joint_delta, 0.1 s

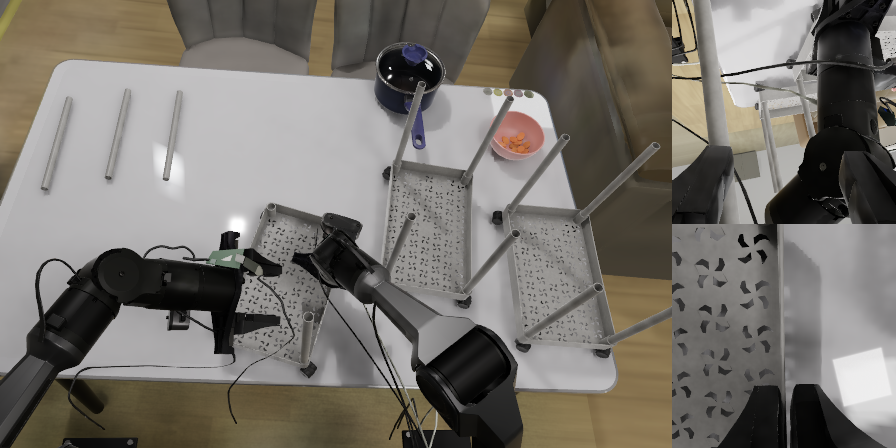R joints 37 115 -85 -15 51 64, 357 -50 61, 23 -5 -97, -23 -97 -1, 2. L joints -21 78 -63 -50 60 -92, 235 51 266, 19 -76 -62, 97 6 23, 51. Camera -3 -2 919, 48 -4 -88, 5 -100 8

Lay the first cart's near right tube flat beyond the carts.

R501511491500520496498 L492509525444527469500
